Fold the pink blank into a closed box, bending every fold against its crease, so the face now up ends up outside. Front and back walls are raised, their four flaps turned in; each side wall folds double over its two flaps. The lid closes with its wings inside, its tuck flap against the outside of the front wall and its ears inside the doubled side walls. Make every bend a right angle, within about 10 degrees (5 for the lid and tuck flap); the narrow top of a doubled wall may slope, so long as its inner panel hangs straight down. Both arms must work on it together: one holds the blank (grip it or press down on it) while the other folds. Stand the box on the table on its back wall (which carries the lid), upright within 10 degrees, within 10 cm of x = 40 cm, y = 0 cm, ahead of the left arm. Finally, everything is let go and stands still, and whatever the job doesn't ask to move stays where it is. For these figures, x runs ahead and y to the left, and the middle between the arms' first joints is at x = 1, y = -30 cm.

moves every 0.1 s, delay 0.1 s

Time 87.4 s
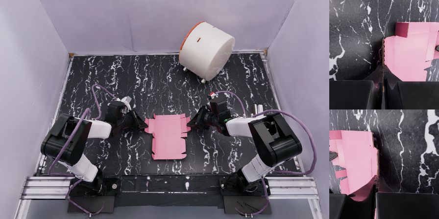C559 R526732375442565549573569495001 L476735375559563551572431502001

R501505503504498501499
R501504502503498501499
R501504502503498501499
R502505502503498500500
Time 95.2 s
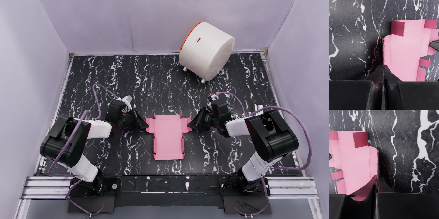C559 R526734376441563550572569499001 L477734374560563550572430501001

L498501501
L498501501
hold
hold
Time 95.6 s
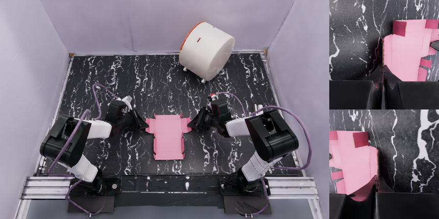C559 R526734376441563550572569499001 L477734374560563550572431501001

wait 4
R500500500500500500515
R500500500500500500515
R500500500500500500513
L502500498
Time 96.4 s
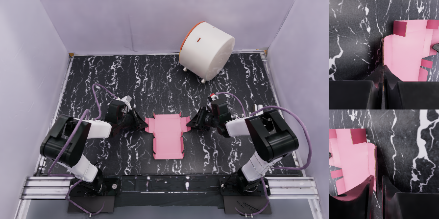C559 R527735376441563550572569498014 L476735375558563551573431502001

L503499498
L502499498
L502499498
L502499498
L502499498
R505494497 L502499498
R510488492 L502500499
R514483488 L501499499
R518479485
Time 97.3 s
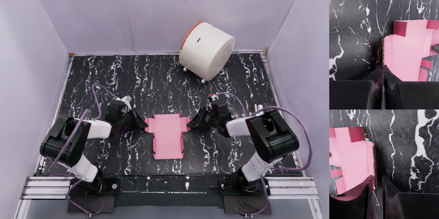C559 R528733375441564550573569498014 L476735375558563551573431502001

R515485486503493496500 L501498500495500499500
R511495487502486490500 L501497500491500498500
R506501490503481486500 L501495502485501498500
R504498497505478484500 L501493506481500498500
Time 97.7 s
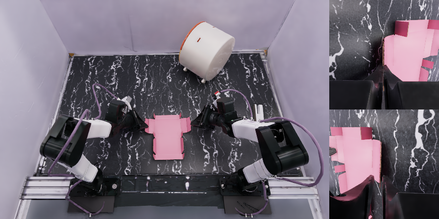C559 R531728374442565549576565505014 L476734375559565547572431505001

R503496500507477484500 L500494507476500499500
R504499498506476483500 L499497503471500499500
R504502495505476482500 L499500498468500499500
R504503495505476481500 L498501495466500499500
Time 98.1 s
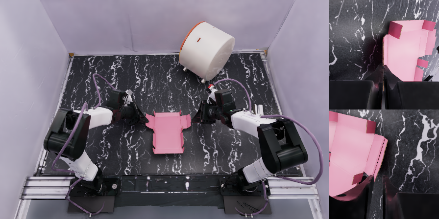C559 R532725378443569544582551525014 L477731380560572534571432518001

R504502495505476481500 L497501493465500499500
R504502496505476481500 L497500492465500499500
R505502497505476481500 L497499492465500499500
R506502497506476481500 L497498492465500499500
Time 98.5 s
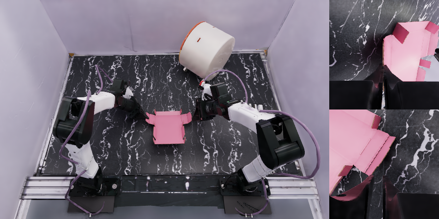C559 R532724380446575537581536546014 L477731383560579513571440536001

R506502497506476480500 L498498492466500499500
R507501497506476480500 L497497491467500499500
R507500498506477480500 L497497488473501499500
R507500499506477480500 L497496487478501499500
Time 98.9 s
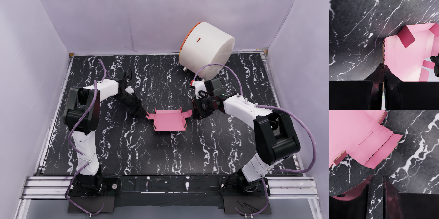C559 R532723381451581533575520563014 L477731385560580495571450550001

R508500498506477480500 L497495486485501499500
R507500499506477480500 L498494488489501499500
R499501509499489482500 L498495488499501499500
R490503520494502483500 L499496489508501499500
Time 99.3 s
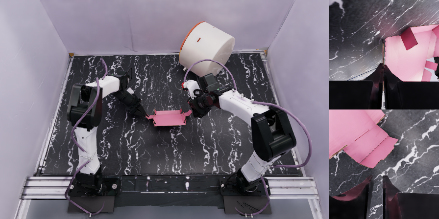C559 R532721384460587529562502579014 L477731383560579486571456555001

R491504517493506487500 L499496489509501499500
R491507516490513487500 L498494491515501500500
R491505514487517487500 L498495496521500501500
R492502512490516489500 L499495498519500501500
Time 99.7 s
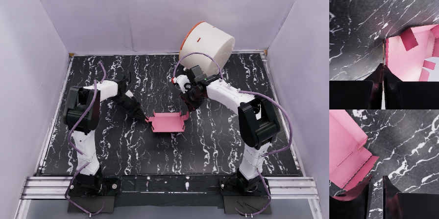C559 R526721394471592527567499574014 L476732379561579493570450551001

R490503504490519492500 L500494500522500502500
R492505489489522493500 L502495503525500502500
R486501492489526494500 L501499500528500502500
R480501496490528494500 L501498500530499502500
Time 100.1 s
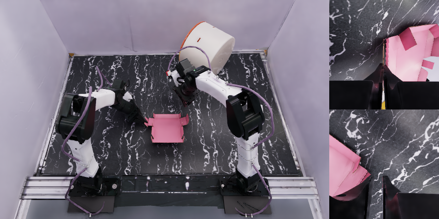C559 R520722398480595525578500562014 L476733375561579508571442540001

R481503494490528494500 L502496506532499502500
R486504492490527493500 L502496510530499501500
R493503490491523494500 L502495513526499501500
R497502491492521494500 L502495514523498501500
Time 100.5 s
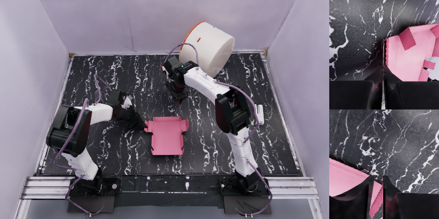C559 R511722399487596523590501544014 L476734373560575526572435524001

R499501491492518494500 L501494513520498501500
R498501492493515495500 L501494510518498501500
R498502492494513495500 L501493510517499501500
R499503490494512494500 L501493509516499501500
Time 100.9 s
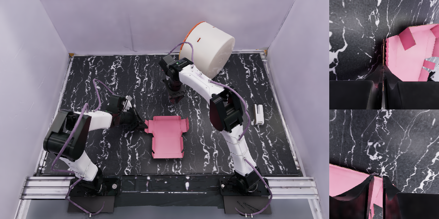C559 R508722400492597521595502530014 L476735373560572536572432516001

R501502490495510495500 L501493509514499500500
R503502491496507495500 L501494508516499500500
R506502490496505495500 L501494507519499501500
R506501492497503496500 L501494507517499501500
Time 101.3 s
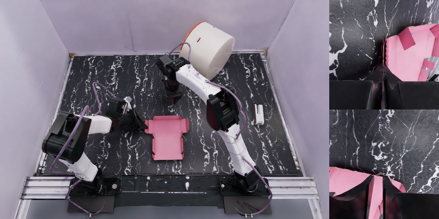C559 R507722399494598519597501525014 L476736373560568542571431511001

R506501493497503496500 L501492508513499501500
R506502493497502496500 L500491511509499501500
R505502494498502496500 L500491510508499501500
R503502496 L500492508507499501500
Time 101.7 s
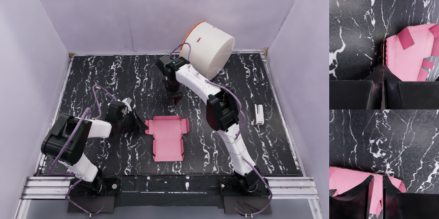C559 R508722398496598517597500522014 L476736373560565547571430506001

R502501498 L500493508506500501500
L500494506505500501500
L500496503503500501500
L500498502
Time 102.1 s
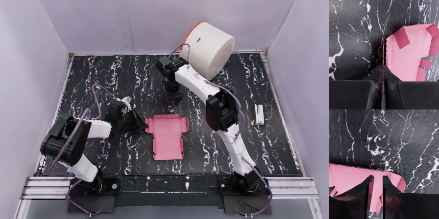C559 R508723397499599517598498522014 L476735375559563550572430503001

hold
hold
hold
hold
R495509500500499501485
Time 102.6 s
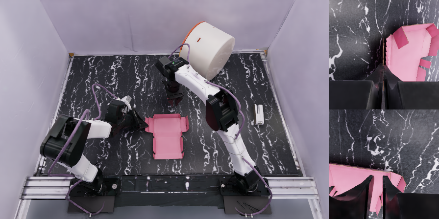C559 R508723397499599517598498522014 L476734375559563551572431502001

R490517499500499501485
R486526499500499501492
R484533496
R487533494
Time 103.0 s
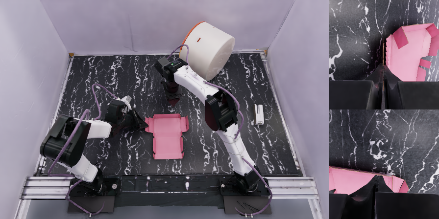C559 R506725398498598517597498522000 L476734375559563551572431502001

R492527495
R496521497
R498518498
R498513495
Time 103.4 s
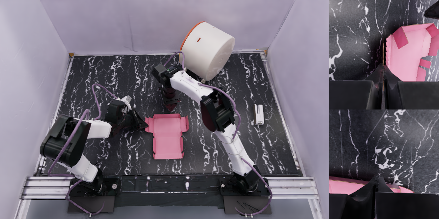C559 R504733396499599516597498523000 L476734375559563551572431502001

R498507491
R497500491
R496495492
R496494491
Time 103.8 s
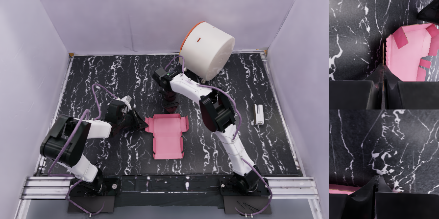C559 R505737395499599516597497522000 L476734375559563551572431502001

R496494490
R497493489
R497491488
R498490487
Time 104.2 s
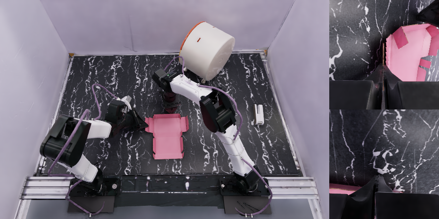C559 R505737394499599517597497522000 L476734375559563551572431502001

R498489487
R498489487
R498488488
R498488489
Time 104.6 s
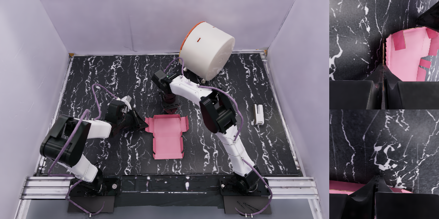C559 R505737392500599516597496522000 L476734375559563551572431502001

R498488489
R497488490
R497488489
R497488491
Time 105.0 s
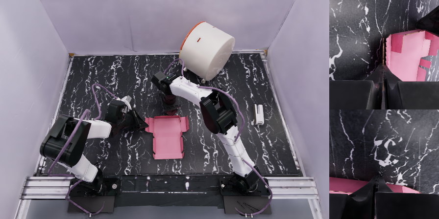C559 R505737390500599516597496522000 L476734375559563551572431502001

R497488493
R497488495
R497488495
R497488495
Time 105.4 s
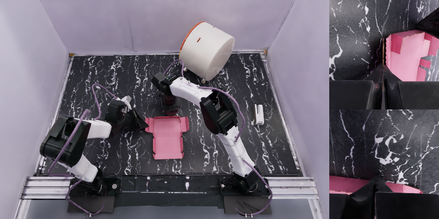C559 R505737389500599516597496522000 L476734375559563551572431502001

R497488495
R497488495
R497489496
R497491498 L499499502
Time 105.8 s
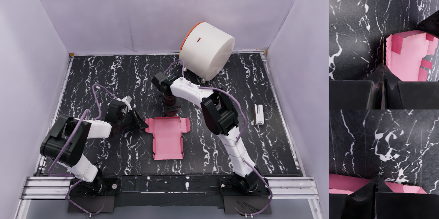C559 R505736388500599516597497522000 L476735374559563550572431502001

R499496499 L499499502
L499499502
R501503501 L499499502
R502503501 L499499502
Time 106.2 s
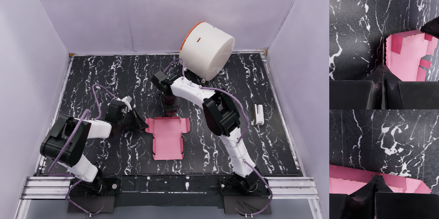C559 R504733388497598517597499523000 L476735374559563550572431502001

R502503501
R502503501
R501503501
R501503500
R500503500
R500503500
R501502500
R501502504 L500499501501500500521
R500501507 L500499501501500500521
R499490507 L500499501501500500518
R499479508
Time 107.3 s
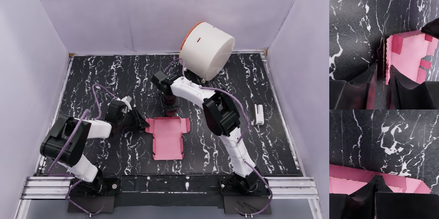C559 R504733388497598517597499523000 L476735375559564550572431502020

R501482497496503503500 L496494496
R505490485492506506500 L491489491
R508498474488508509500 L486484487
R508495471488510513500 L482482482
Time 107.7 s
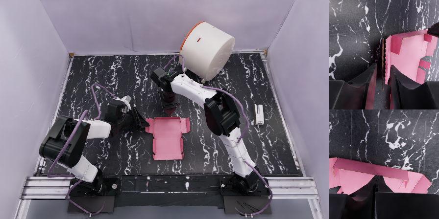C559 R504731385496599510598502520000 L475731376559562553572431501021

R501489478492511516500 L492489468497501507500
R495487486495511518500 L502500454494502515500
R492491490495511518500 L510507445493501522500
R493497490494510517500 L509511444493499526500
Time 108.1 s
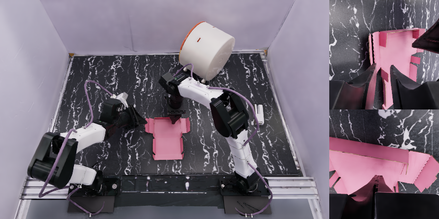C559 R507730377488599502599512510000 L476724371557561555575434496021

R494506495496508513500 L501513450493494528500
R493512501499505510500 L497511457494491530500
R491506506502503508500 L496509463496490530500
R492501508503502507500 L495510465498489530500
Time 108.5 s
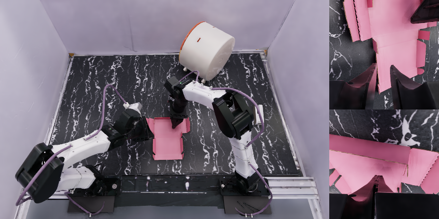C559 R507735373479598497598521502000 L484723354542575551589455492021

R494498507503501505500 L491514468499489529500
R496497506502501504500 L487518471499488528500
R498496505502501503500 L484516477500489525500
R498496504501501503500 L481511487501490519500
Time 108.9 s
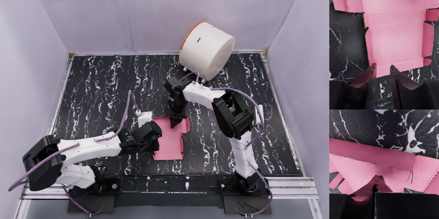C559 R506735374477597498597523502000 L488725344524582553597476494021

R499496503 L482508490501491516500
R499496503 L483507491501492514500
R500496502 L486506490501494514500
R499497501 L488506489501496513500
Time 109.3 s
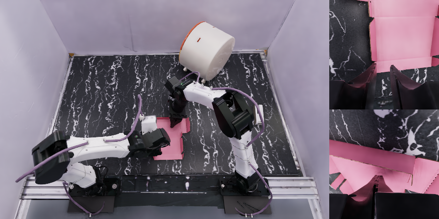C559 R506735375475597498597525501000 L488726341515583554599484498021

R499497500 L486506490501495513500
R500498500 L486505491501495513500
L486505491501496513500
L485505493501496512500
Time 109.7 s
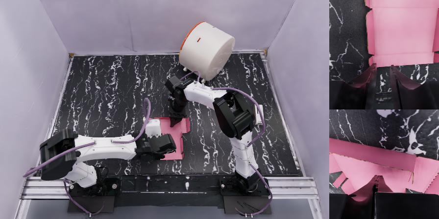C559 R505734375474597499597526501000 L490727338508584554600490499021

L483504496501497510500
L482504499501497509500
L483503500501497508500
L484503500502497508500
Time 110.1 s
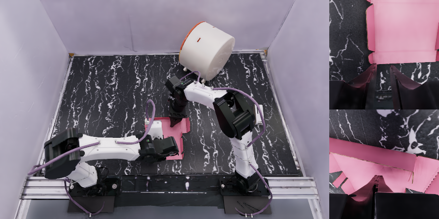C559 R505734375474597499597526501000 L489727337506584554600493500021

L484503500502498507500
L486503500501498507500
L489502499501499505500
L493502499500499503500
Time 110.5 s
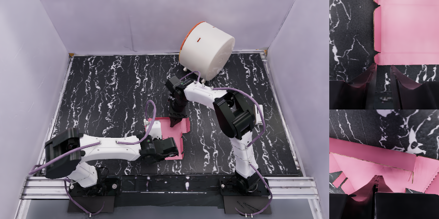C559 R505734375474597499597526501000 L486728337500583555600498502021

L496501499
hold
hold
hold
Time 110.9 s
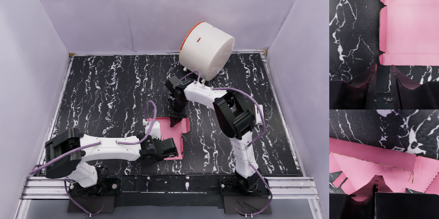C559 R505734375474597499597526501000 L485728337499583556600499503021

hold
R500505500500499499500 L499506500498500497500
R500510500500498500500 L498510501495500495500
R500511500 L497515501493500492500
R500512500 L499515501492501489500
R500510500 L505508500494502489500
R499509501 L510505499496503490500
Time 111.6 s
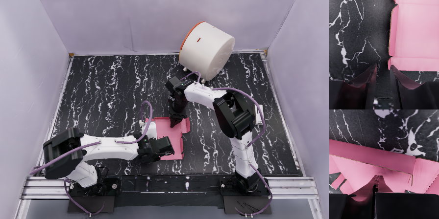C559 R505735375474597500597526501000 L481733338500586551600497506021

R500510500 L513504498497503492500
R500510500 L510507498498503494500
R500510499 L507507498498502496500
R501510499 L506509498498502497500
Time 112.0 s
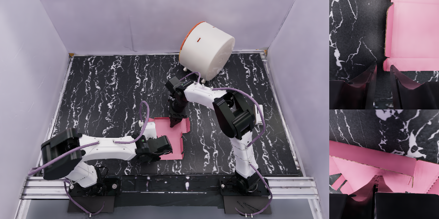C559 R505735375473596500596526501000 L483734338504586551600493505021

R501510499 L506511497498502497500
R501510499 L505512497498502498500
R501510499 L504510497497502498500
R501509499 L504506498498502498500
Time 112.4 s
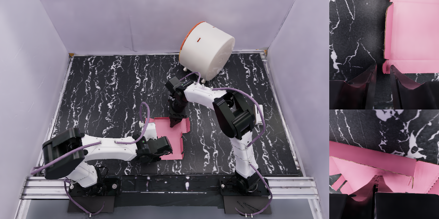C559 R505736375473596501596527502000 L484736338504586551600492505021

R501509498 L504504497498502497500
R501508498 L503504496498502498500
R501506498 L503504497498502498500
R500504499 L503503498498502498500
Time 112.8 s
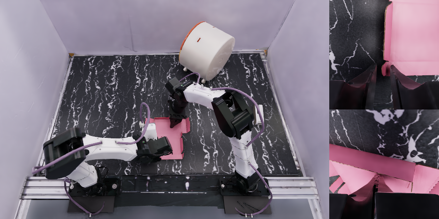C559 R505737375474596500596526503000 L484736337505586550600492505021

R500503499 L503502498
R500503499 L502501499
R500503499
R501503499
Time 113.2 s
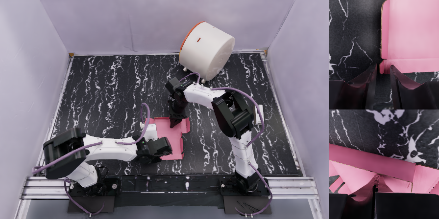C559 R505737375473596499596527503000 L485737337507587549599490503021

R501503499
R500503499
R500503499
R500503499
R501503499
R501503499 L499499500500499504495
R501503499 L500499500500500508495
R501503499 L500499500500500512495
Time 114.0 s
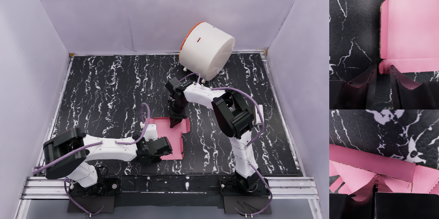C559 R505737375473596499596527503000 L485737337506587548600492503017

R501503499 L502498501500501514495
R501503499 L500498501501501511495
R501503499 L498498500501500508495
R500503499 L497498500501500505495
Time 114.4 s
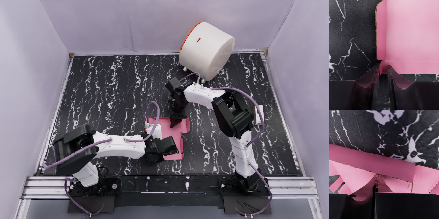C559 R505737375473596499596527503000 L486737337499588547600500502013

R501503499 L497498500501500504495
R501503499 L497498500501500504495
R501503499 L497499500501500504495
R501503499 L498499500501500503500
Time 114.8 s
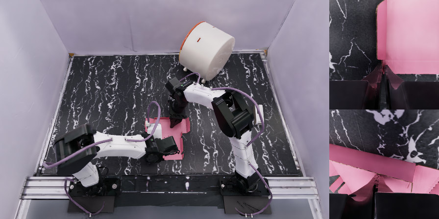C559 R505737375473596499596527503000 L485737337497588547600502502003

R501503499
R501503499
R500503499
R500503499
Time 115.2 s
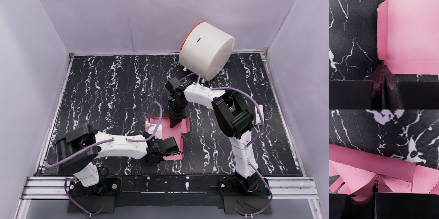C559 R505737375473596499596527503000 L485737337496588548600504501000

R501503499
R501503499
R501503499
R500503499
R501503499 L501499501501499500516
R501503499 L501499500501500500516
R501503499 L501499500501500500513
R501503499 L502500500
R501503499 L501500501
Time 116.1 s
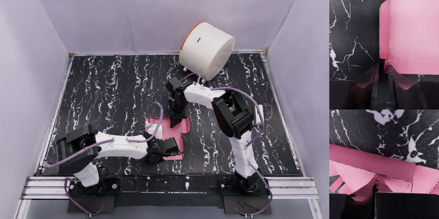C559 R505737375473596499596527503000 L485737337495587549600505502015

R501503499
R501503499
R501503499
R501503499
R500503499
R501503499
R501503499
R501503499
R501503499
R501503499
R501503499
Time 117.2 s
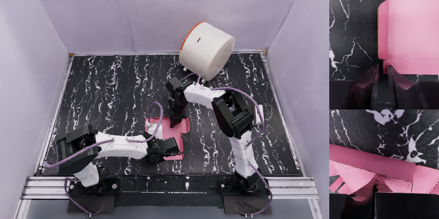C559 R505737375473596499596527503000 L485737337495587549600504502015

R501503499
R501503499
R501503499
R501503499
R501503499
R501503499
R501503499 L499495500499500500513
R501503499 L499489501499500499513
R501503499 L499483501499500499509
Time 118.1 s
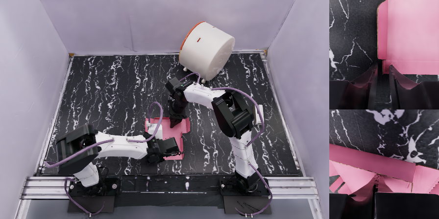C559 R505737375473596499596527503000 L485737337496587549600504502027

R501503499 L500478501500500498500
R501503499 L500477509506499496500
R501503499 L500479516512499494500
R501503499 L498482522518498494500
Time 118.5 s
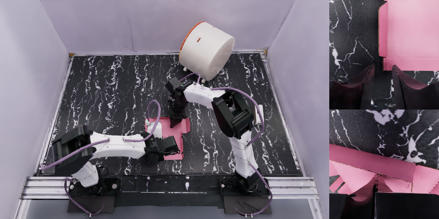C559 R505737375473596499596527503000 L485732338498586552600501502028

R501503499 L496486526521498494500
R500503499 L496491528523498494500
R501503499 L499493529524498493500
R501503499 L502493530525498491500
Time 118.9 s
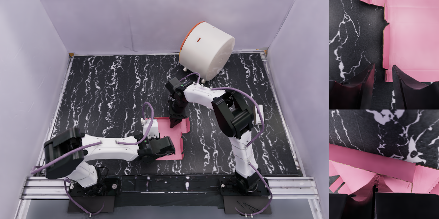C559 R505737375473596499596527503000 L483731344500576565600497503028

R501503499 L504491530525498490500
R500503499 L506489524520498491500
R501503499 L509492517514499493500
R501503499 L511496512509499494500
